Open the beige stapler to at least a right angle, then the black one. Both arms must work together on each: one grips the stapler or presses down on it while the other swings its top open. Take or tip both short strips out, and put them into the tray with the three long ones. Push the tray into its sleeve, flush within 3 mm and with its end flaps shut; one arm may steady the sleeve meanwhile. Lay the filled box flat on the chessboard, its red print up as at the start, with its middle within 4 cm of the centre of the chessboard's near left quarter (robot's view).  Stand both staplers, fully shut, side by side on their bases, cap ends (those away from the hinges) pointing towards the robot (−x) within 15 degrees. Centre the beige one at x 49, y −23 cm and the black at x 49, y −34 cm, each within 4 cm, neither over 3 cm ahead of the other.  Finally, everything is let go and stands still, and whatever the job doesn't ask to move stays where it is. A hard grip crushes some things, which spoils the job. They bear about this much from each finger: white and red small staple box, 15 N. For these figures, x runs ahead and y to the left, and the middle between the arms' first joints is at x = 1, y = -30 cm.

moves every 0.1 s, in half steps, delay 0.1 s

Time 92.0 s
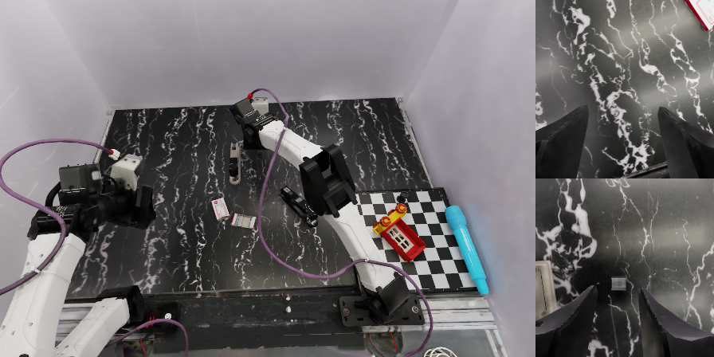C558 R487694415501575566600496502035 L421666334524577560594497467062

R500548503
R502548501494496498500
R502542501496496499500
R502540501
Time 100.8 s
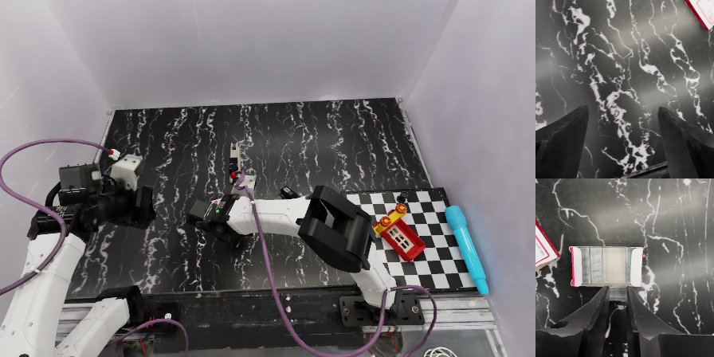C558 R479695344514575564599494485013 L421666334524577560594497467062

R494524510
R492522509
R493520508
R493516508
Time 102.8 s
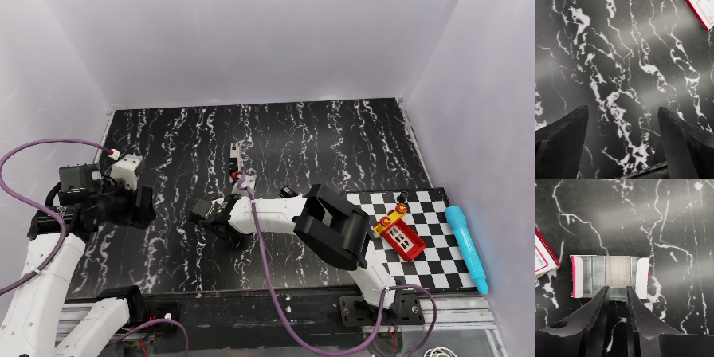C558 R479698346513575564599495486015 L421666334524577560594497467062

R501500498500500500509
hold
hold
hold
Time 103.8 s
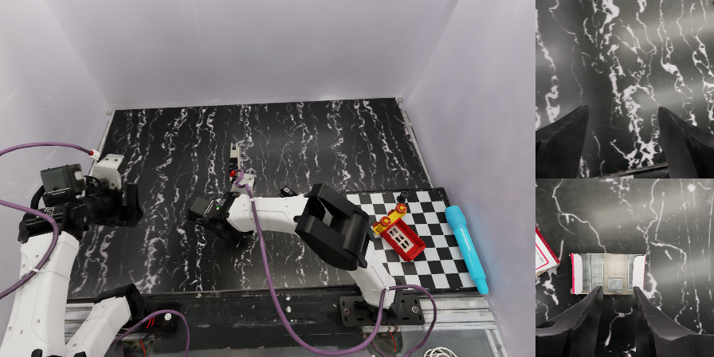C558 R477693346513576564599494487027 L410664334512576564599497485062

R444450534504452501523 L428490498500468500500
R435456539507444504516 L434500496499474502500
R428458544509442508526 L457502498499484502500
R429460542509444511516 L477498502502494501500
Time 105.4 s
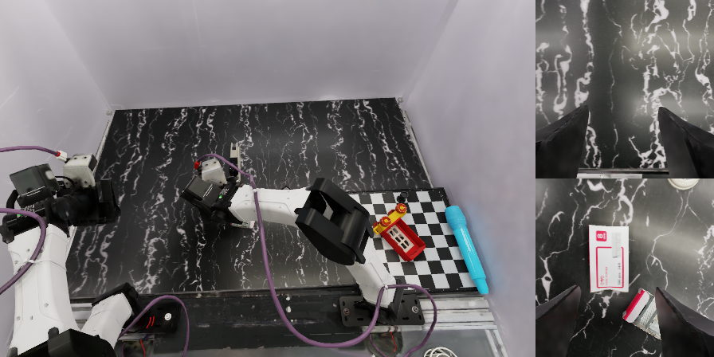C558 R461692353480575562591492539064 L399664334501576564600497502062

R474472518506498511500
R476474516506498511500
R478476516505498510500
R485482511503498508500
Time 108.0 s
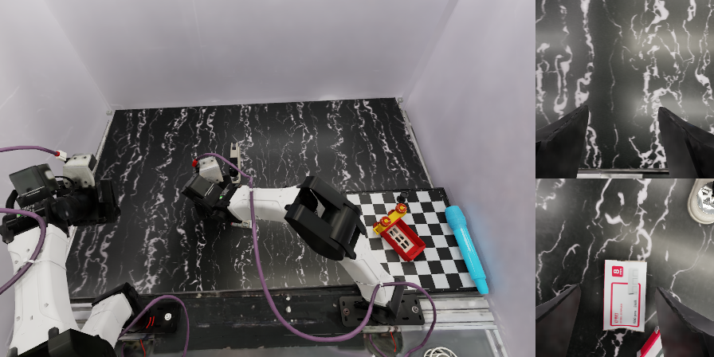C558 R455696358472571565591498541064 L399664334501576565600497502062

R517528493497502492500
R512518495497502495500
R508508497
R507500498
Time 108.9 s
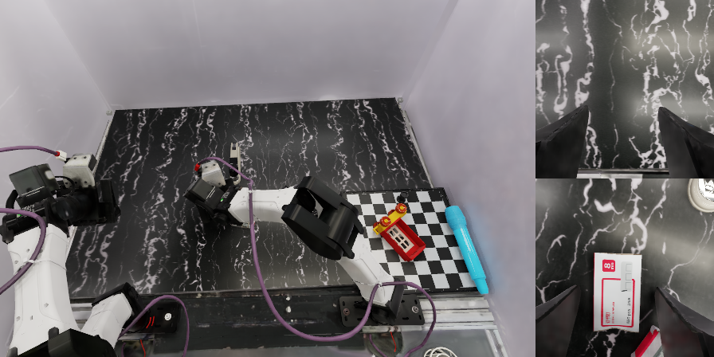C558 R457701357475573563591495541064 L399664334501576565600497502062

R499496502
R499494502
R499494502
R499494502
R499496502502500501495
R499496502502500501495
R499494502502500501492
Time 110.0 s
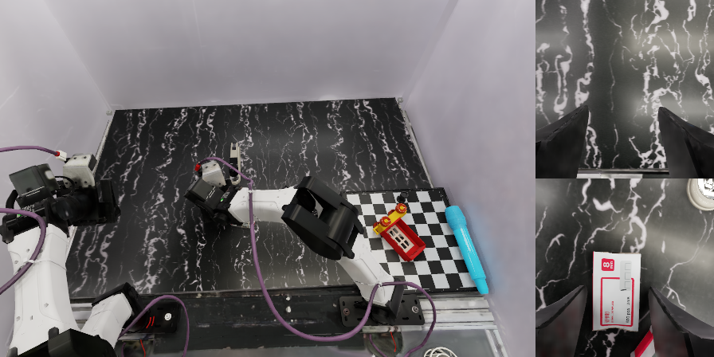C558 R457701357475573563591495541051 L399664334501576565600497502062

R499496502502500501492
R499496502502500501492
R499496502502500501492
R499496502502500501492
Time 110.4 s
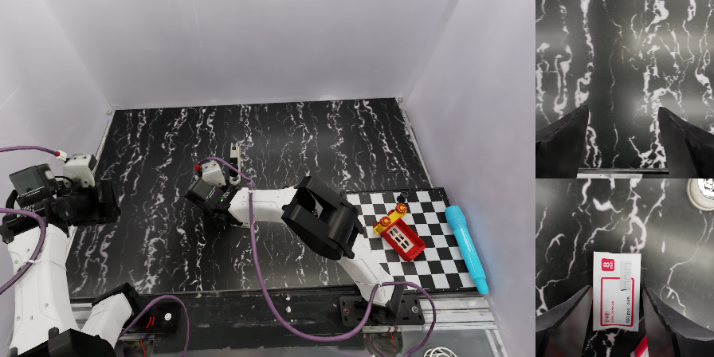C558 R457701357475573563591495541041 L399664334501576565600497502062

R499496502502500501492
R499496502502500501495
R499496502502500501495
R500496500500500500506
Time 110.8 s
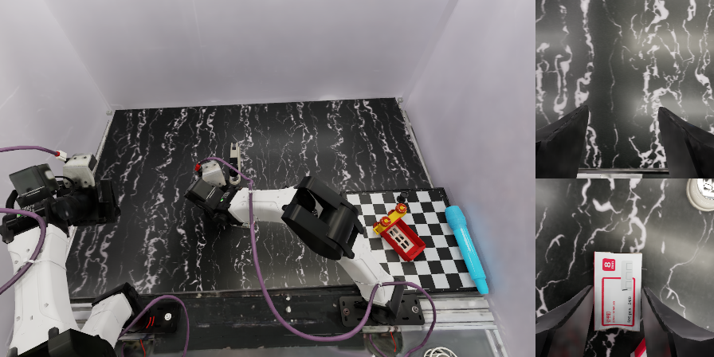C558 R457701357475573564591495541040 L399664334501576564600497502062

hold
R500484500
R500470500
R494454482
R489440464
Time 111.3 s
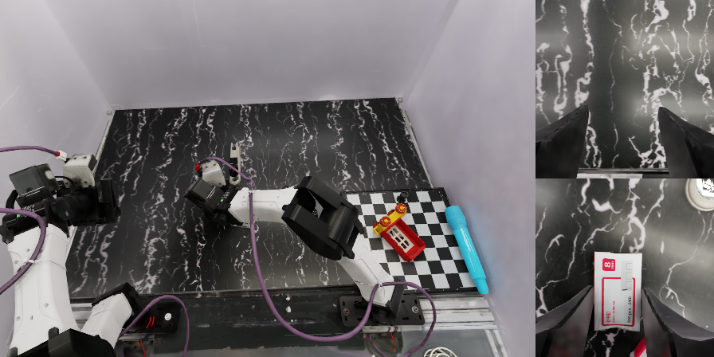C558 R458700357476573564591495541040 L399664334501576564600497502062

R476442439
R467452419
R463468408
R469484404
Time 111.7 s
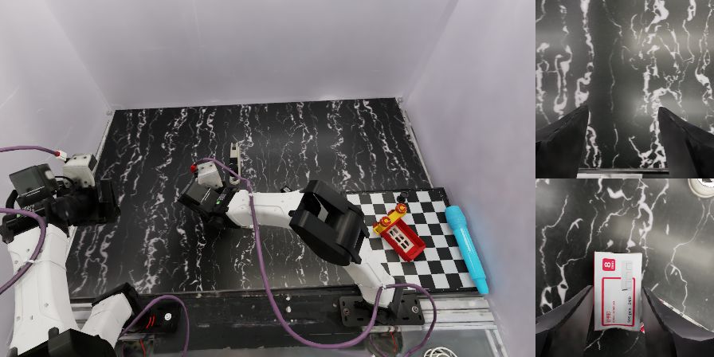C558 R455694348475573564591495542040 L399664334501576564600497502062

R474490411
R477490419
R477492422502506501500
R476496429502506501500
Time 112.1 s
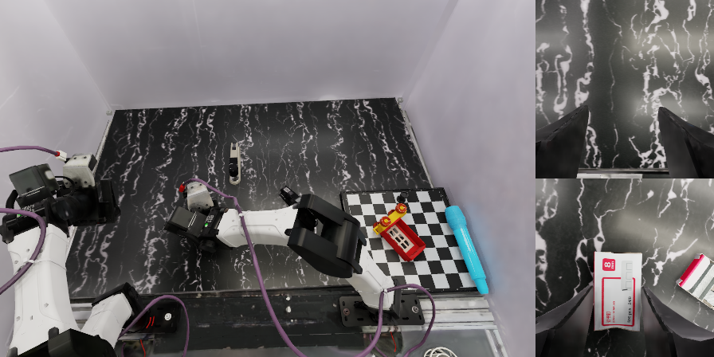C558 R451694334475573563590494542040 L399664334501576564600497502062

R480500438
R484502454
R491514468
R495526478
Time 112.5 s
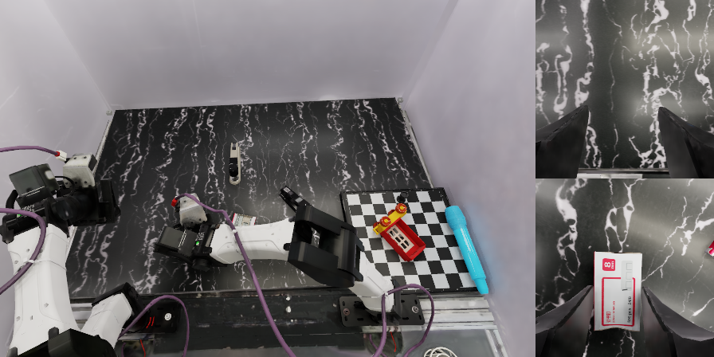C558 R448693326473572564591497542040 L399664334501576564600497502062

R497534482500504494500
R499538486500502494500
R499544489499502492500
R501546490499500492500
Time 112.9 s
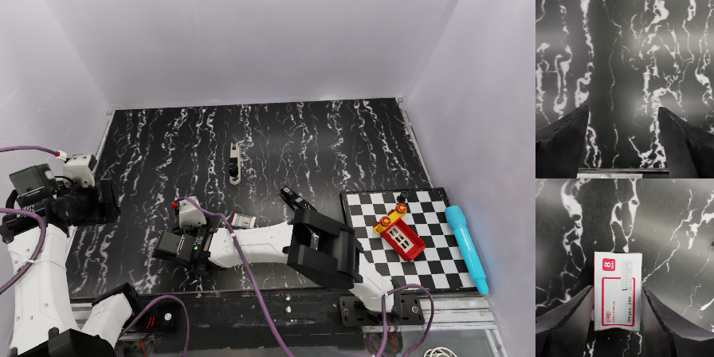C558 R448693325473572565592498540040 L399664334501576564600497502062

R502548491499500492500
R502548491501500493500
R502550491501500493500
R505548491499500492500
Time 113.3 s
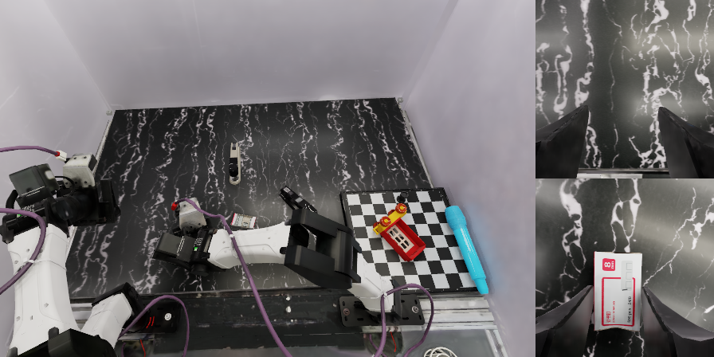C558 R447695326473571565592498540040 L399664334501576564600497502062

R503544490499500492500
R503538490499500492500
R503536490499500492500
R506536490499500492500
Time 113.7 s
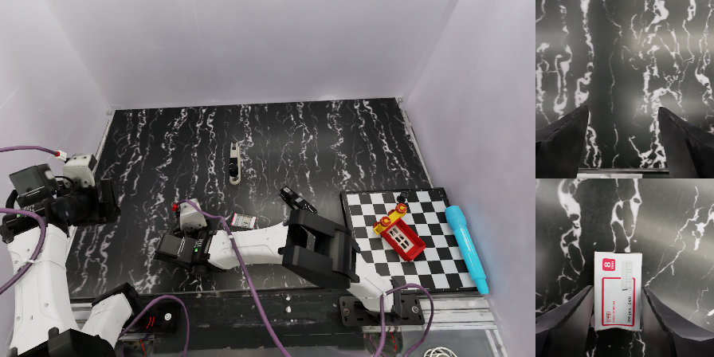C558 R447696326473571565592498540040 L399664334501576564600497502062

R506536490499500492500
R505534491499500492500
R505522494500500494500
R504508498
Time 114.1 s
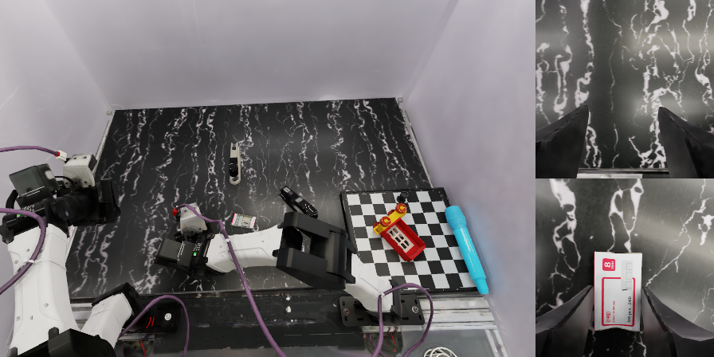C558 R448701324476572565592495540040 L399664334501576564600497502062

R502500501
hold
R502500501498500499519
R502500501498500499519
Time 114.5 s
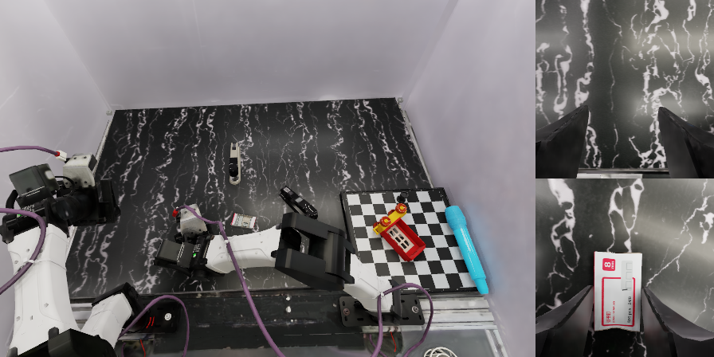C558 R448701324476572565592495540043 L399664334501576564600497502062

R503500500498500499516
hold
hold
hold
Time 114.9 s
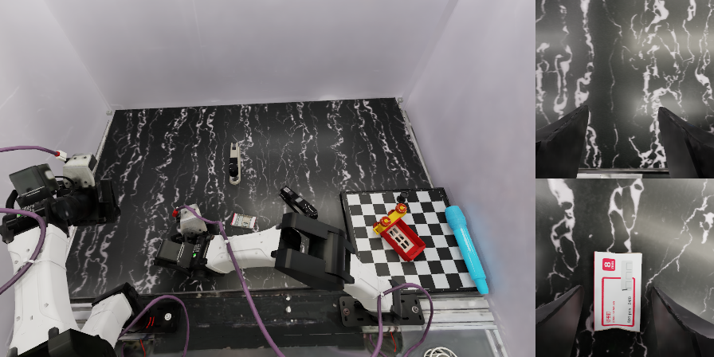C558 R448701324476572565592495540058 L399664334501576564600497502062

hold
R501486498
R501470498
R509450505498494499500
R515428513500490500500
R526424525500474503500
R535420536499458507500
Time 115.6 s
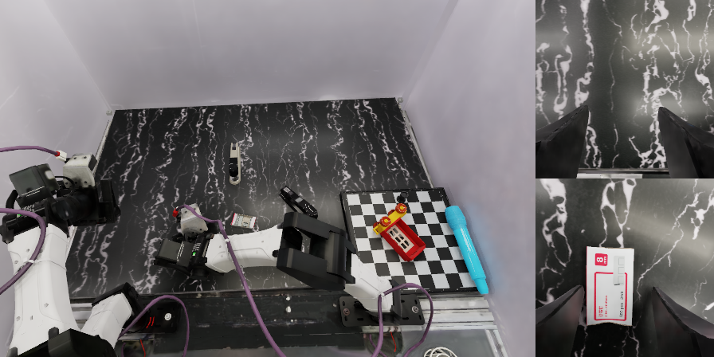C558 R450698324477574564590492542058 L399664334501576564600497502062

R541434541501446508500
R527444539501438511500
R509452532501432514500
R501456527503428515500
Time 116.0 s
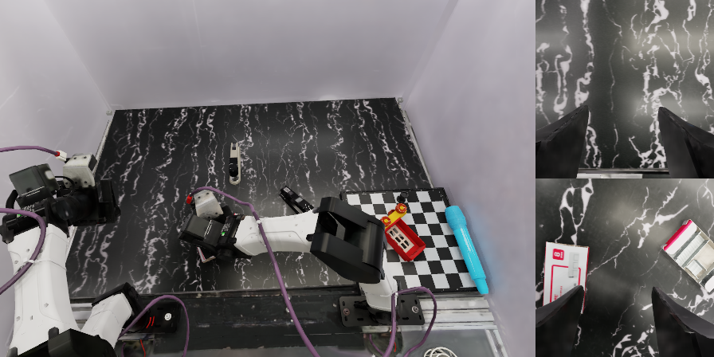C558 R462694331467577555580491559058 L399664334501576564600497502062

R499454526504426517500
R499452526504426517500
R499452526506426518500
R500454524504424520500
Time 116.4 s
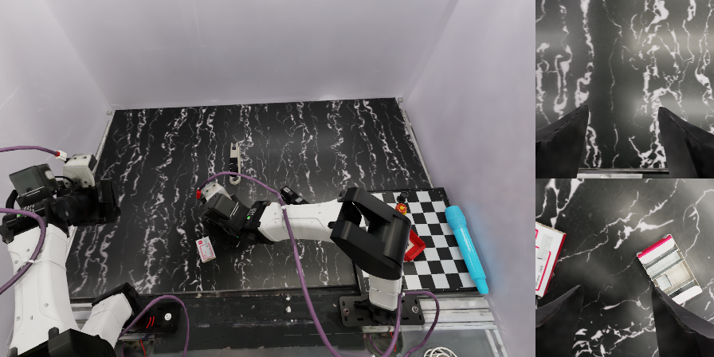C558 R468693335454578542561494579058 L399664334501576564600497502062

R506458521506424518500
R507460519506428518500
R498460511507438519500
R495462506507448519500
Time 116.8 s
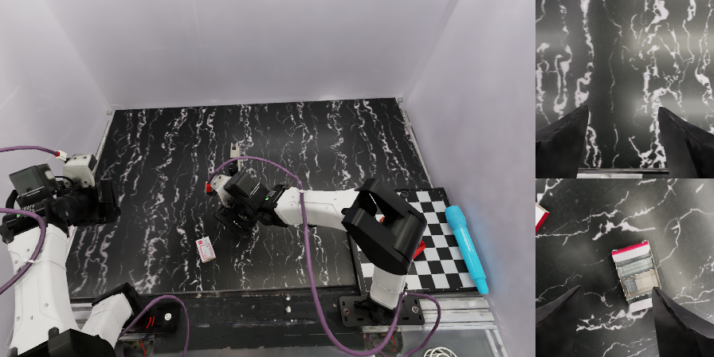C558 R474692339444578527540497592058 L399664334501576564600497502062

R494466500507456517500
R494468500507464517500
R497470503505470515500
R500472503505474515500
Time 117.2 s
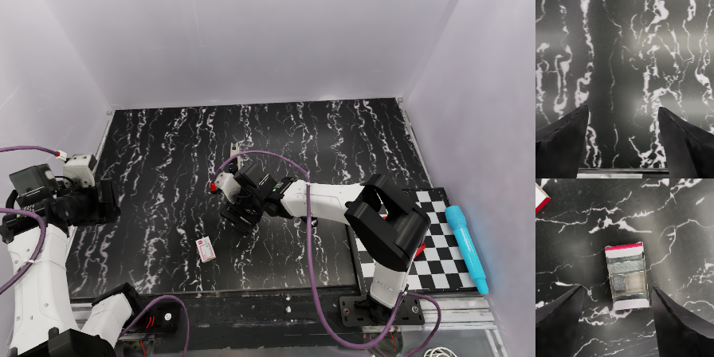C558 R475692340439577519527498596058 L399664334501576564600497502062

R500474503504474514500
R502476501505476512500
R497474500505478512500
R494474498505482512500
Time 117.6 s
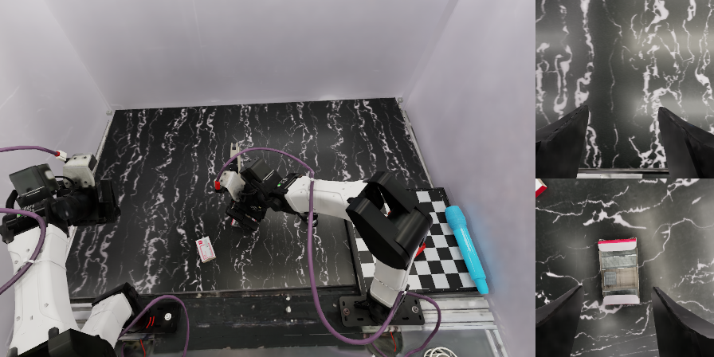C558 R478692341437576515521498598058 L399664334501576564600497502062

R491474495504484514500
R488474495502486513500
R488474495502488513500
R488472495504490511500
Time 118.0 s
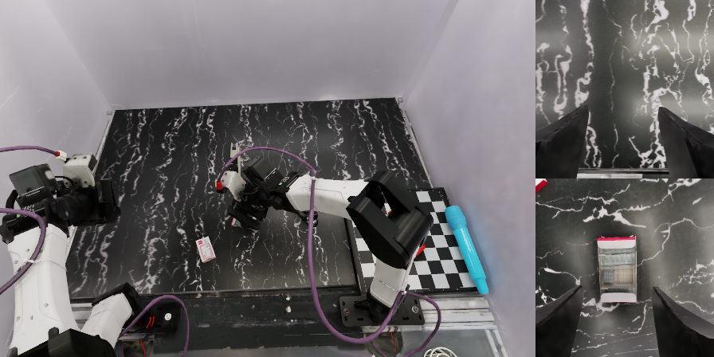C558 R478692341437576513519498598058 L399664334501576564600497502062

R487472497505490512500
R489474498504492511500
R490476499505494510500
R490484502503496508500
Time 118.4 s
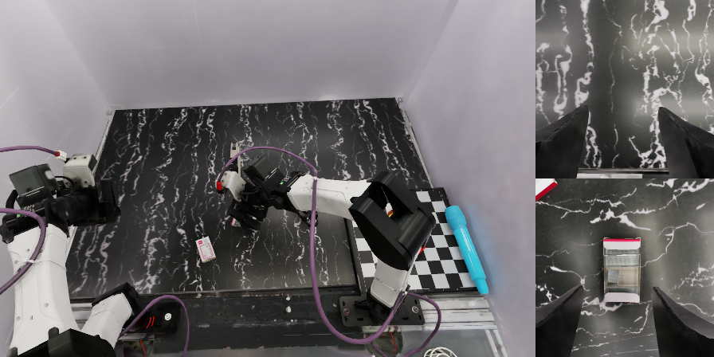C558 R478689340434574511515498599058 L399664334501576564600497502062

R493494502
R496500502
R500504503
hold
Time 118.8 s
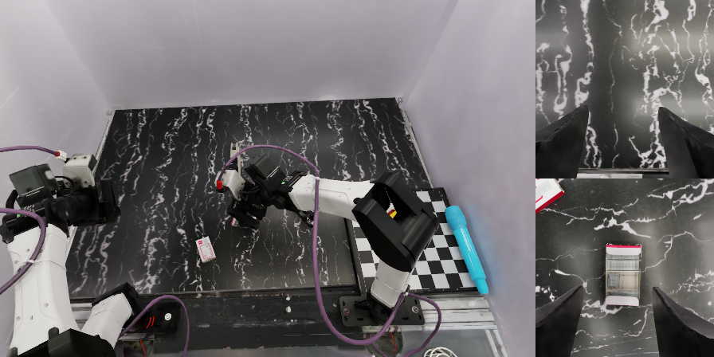C558 R477688340432572511514498599058 L399664334501576564600497502062

hold
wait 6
R497522503
R495536503
R490546505
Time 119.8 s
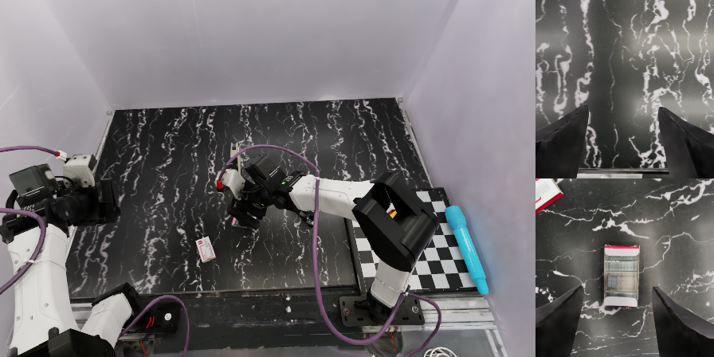C558 R477689341431572512514497599058 L399664334501576565600497502062

R493544505
R492540503
R492530503
R490528505
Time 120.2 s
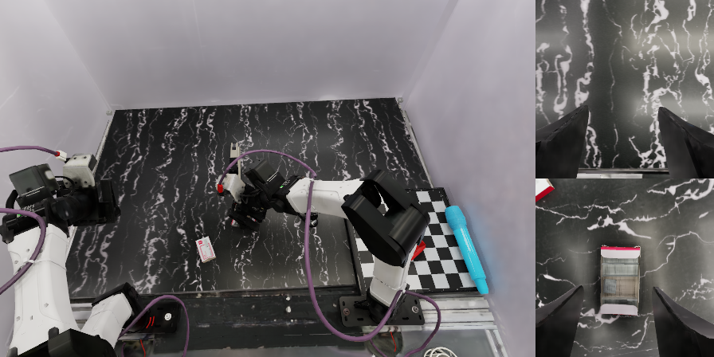C558 R476694341432572512514498599058 L399664334501576565600497502062

R492530503
R493528502
R496526499
R498528499
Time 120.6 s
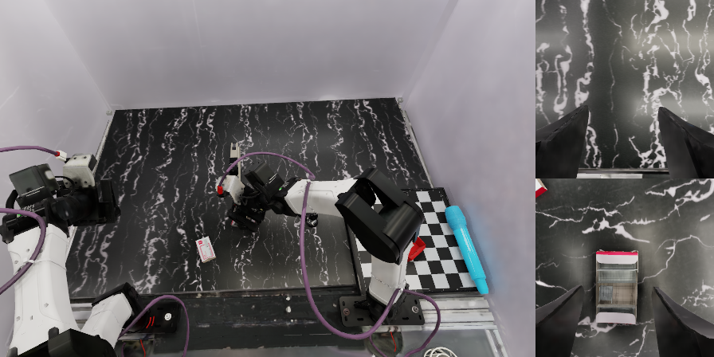C558 R476697342431572512514497599058 L399664334501576565600497502062

R498526499
R498522499
R497516500
R496512499
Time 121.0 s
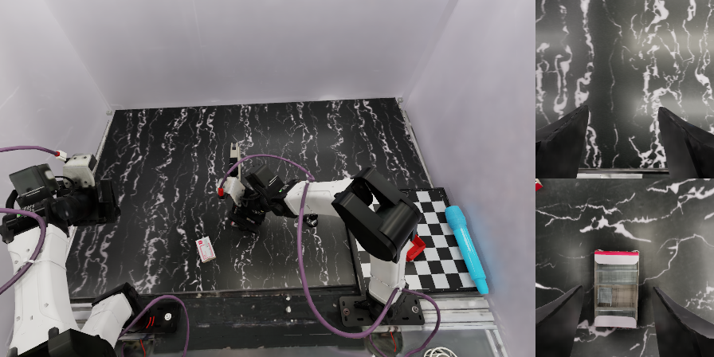C558 R476699342431572512514497599058 L399664334501576565600497502062

R497512497
R498512499
R498512499
R500508500
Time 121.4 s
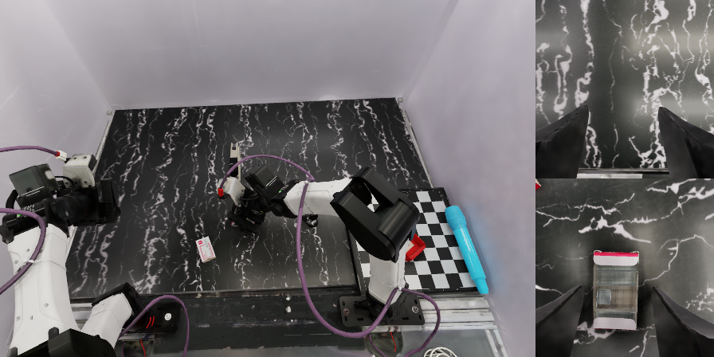C558 R476700342432572511514498599058 L399664334501576565600497502062

hold
hold
hold
hold
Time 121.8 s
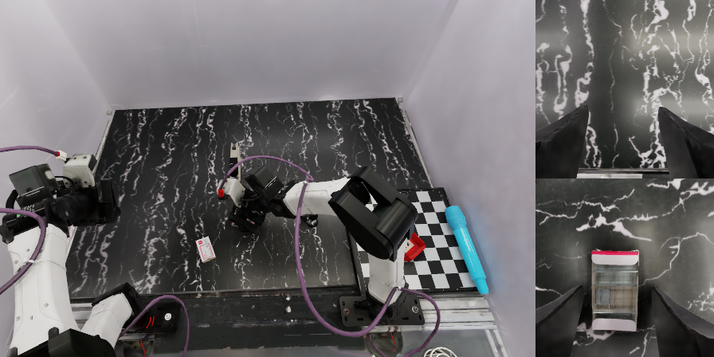C558 R476701342432573512515498599058 L399664334501576565600497502062

hold
R499498502500500500495
R497498500500500500495
R497498500500500500492
R497498500500500500492
